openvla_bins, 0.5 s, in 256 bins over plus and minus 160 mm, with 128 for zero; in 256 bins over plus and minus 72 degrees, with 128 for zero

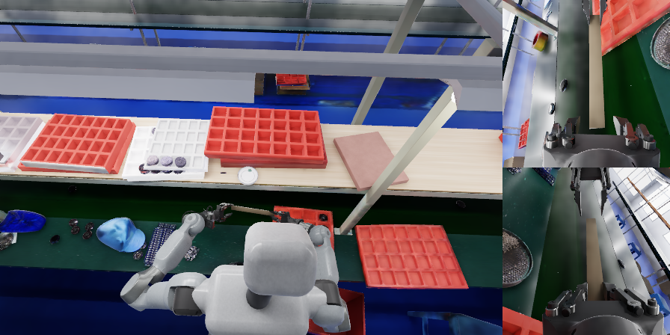R 110 263 1459, -76 -23 61, 11 -97 -22, 25. L -111 237 1458, 59 -12 80, -12 97 23, 53. Camera 1470, 1 -57 -82

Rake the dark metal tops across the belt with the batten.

128 128 128 128 128 128 18 142 127 143 128 128 128 139
